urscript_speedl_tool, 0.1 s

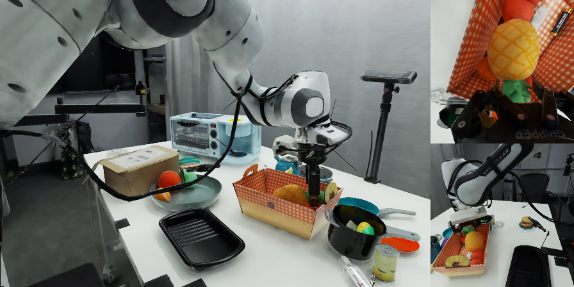R 265 349 690, 6 100 -3, 28 1 96, 69. Camera 421, -1 25 97, 100 2 0

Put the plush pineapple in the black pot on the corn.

speedl(in_tool([0.000, 0.000, 0.000, 0.00, 0.00, 0.00]), a=5)
rq_move(57)
